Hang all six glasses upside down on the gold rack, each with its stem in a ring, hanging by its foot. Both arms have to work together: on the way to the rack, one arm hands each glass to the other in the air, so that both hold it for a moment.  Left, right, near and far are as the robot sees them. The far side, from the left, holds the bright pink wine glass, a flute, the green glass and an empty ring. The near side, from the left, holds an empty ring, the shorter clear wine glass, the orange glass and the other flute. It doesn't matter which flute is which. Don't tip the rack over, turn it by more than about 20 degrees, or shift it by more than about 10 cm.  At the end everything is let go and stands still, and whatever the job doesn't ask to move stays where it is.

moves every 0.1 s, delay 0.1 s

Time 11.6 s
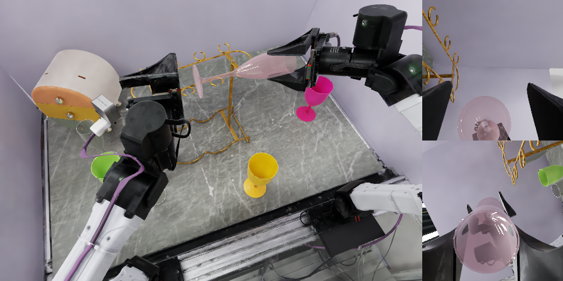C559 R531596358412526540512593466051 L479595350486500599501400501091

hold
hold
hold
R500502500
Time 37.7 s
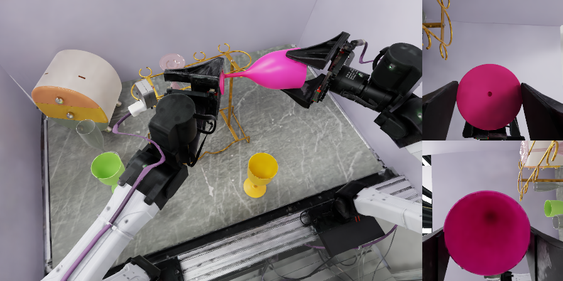C559 R538595354419501559500600499082 L503596351516502599501400502075

L500500500500500500460
L500500500500500500460
hold
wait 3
R500500500500500500514
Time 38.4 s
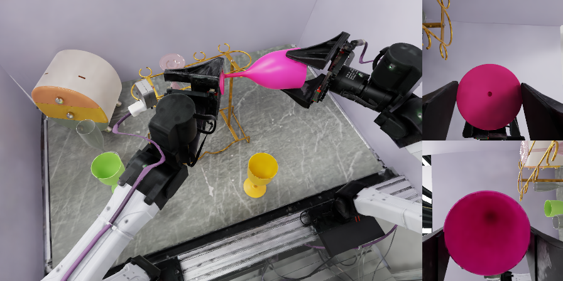C559 R538595354419501559500600499082 L503596351516502599501400502075

R500500500500500500510
R500499500500500500510
hold
hold
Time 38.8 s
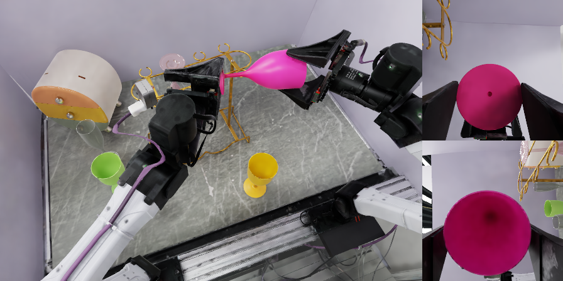C559 R538595354419501559500600499091 L503596351516502599501400502075

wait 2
R509500504500504500500 L499500500
R518500509500507500500 L497500500
R532500515500512500500 L492496506501499503490
R542501519500516500500 L486492512502499506490
R537503516499514499500 L485490513503499508490
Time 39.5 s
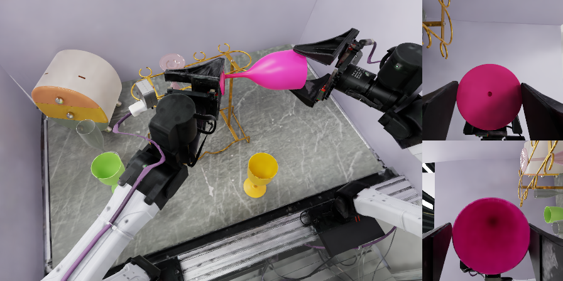C559 R546594358426500567500600499091 L503596351517502598501400501075

R532503513499512499500 L478485522504498513490
R527505511498510499500 L477478528505498516490
R520507510498507499500 L481475526506499514490
R518506509498507499500 L479473527507500515490
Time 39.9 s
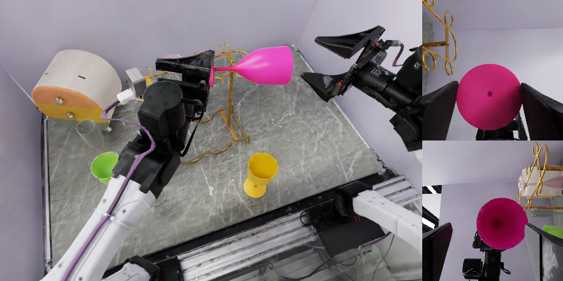C559 R556593362436499577499600500091 L495594359513502599513401500075

R514505506498505499500 L479474527507501516490
R514506506498505499500 L478473529507500517490
R513505507498505499500 L474472533507499518490
R512504506499505499500 L476473532507500519490
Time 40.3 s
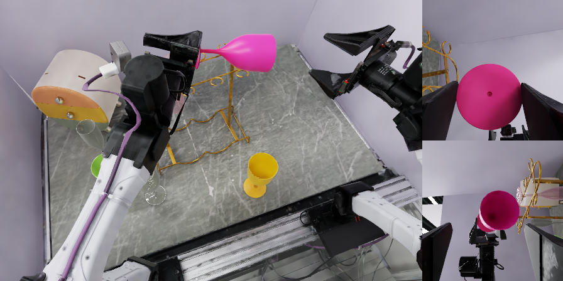C559 R560594364441500581499600500091 L488590367512500599527404496075

R510503505499504499500 L475472533507500520490
R509503505499504499500 L472473534507500521490
R509502505499504499500 L472475534507500521490
R508502504499504499500 L472476533507500521490
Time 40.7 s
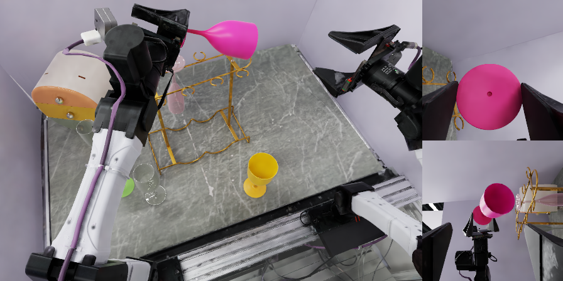C559 R562594366444500583499600499091 L480583378511497599543410492075

R508501505499505499500 L472478533507500521490
R508501505499505499500 L471479533507500522490
R508500505500505500500 L472480531507501521490
R509499506500505500500 L470484531506500523490
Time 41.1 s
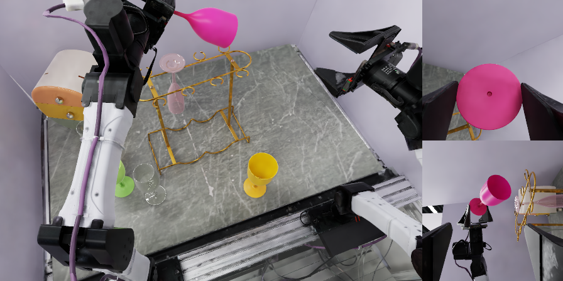C559 R563594366445501584499600498091 L471579389512494599558420488075

R510498507500506500500 L469487532506500524490
R509498507500506500500 L474489527505500522490
R508497507500506500500 L472497526505501524490
R508496507501506500500 L471504525504501526490
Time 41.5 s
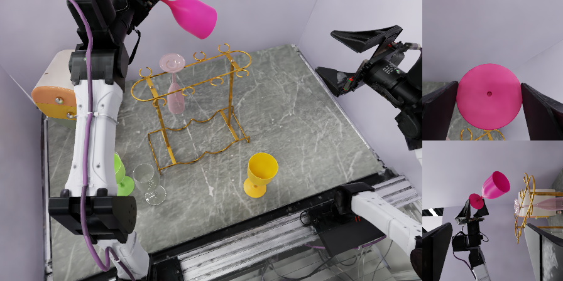C559 R564594367448501585499600498091 L463576399513492599572433485075

R508496507501506500500 L469512523504502529490
R508495506501507500500 L468519522503502531490
R507494506501507500500 L472527515501503531490
R507494506501506500500 L476527510501504532490
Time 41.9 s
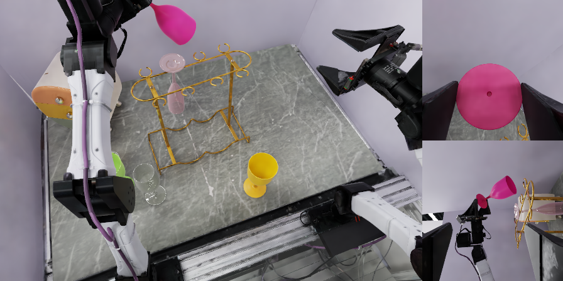C559 R565594368451501587499600498091 L455584406517496598586453483075

R505493505501505500500 L481528502501505532490
R505494505501505500500 L484534498499505532490
R505495506501505500500 L489540491497506531490
R504495506500505500500 L492529481498506531490
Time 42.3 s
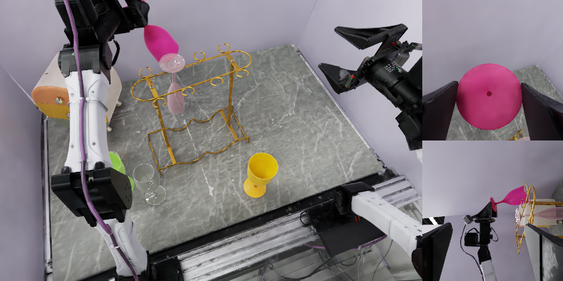C559 R566593369454500589499600499091 L451600408523508597595476479075

R504495507500505500500 L498514470500507530490
R503495506500505500500 L500502466502506527490
R504496505500504500500 L500493471504505521490
R504497505500504500500 L502495475503504516490
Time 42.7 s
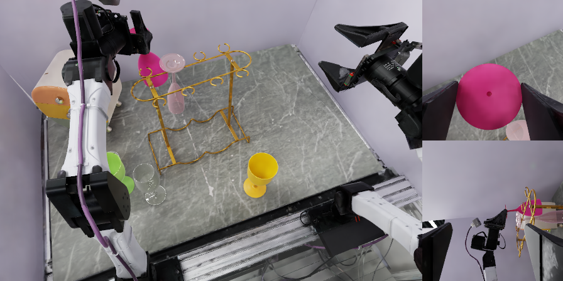C559 R566593370456500590499600499091 L451608400526518595596497474075

R504496504500504500500 L502499480501503513490
R504496504500504500500 L503504481500503511490
R503496504500503500500 L505502483500503509490
R503497503 L504496486501502507490
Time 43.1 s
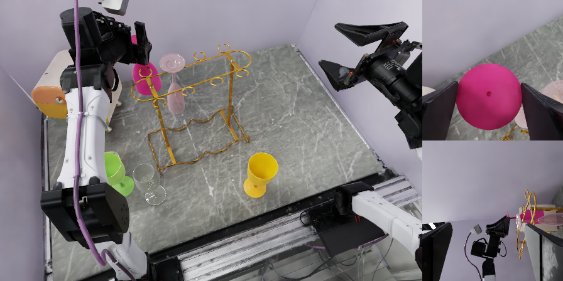C559 R566592370458500591499600499091 L452612396527523593596506471075

R503498503 L504491487502501505490
R502499502 L504490488502501503490
R501500502500502500500 L504491486
R501499502 L504492486
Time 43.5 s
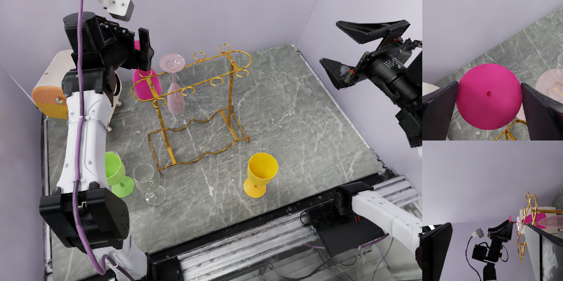C559 R567592371459500591499600499091 L453612394528525593595508469075

L503492486
L503491488502500502490
L502488492503500502490
L500487495503500502490
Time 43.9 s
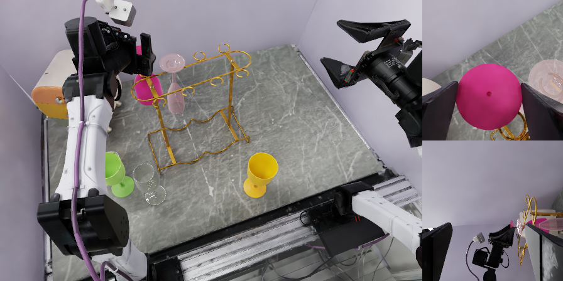C559 R567592372461501592500600499091 L454613391529526592595507469075

L500488495503500502490
L499489496503500502490
L499488496503500502490
L499488496503500502490
L499490497
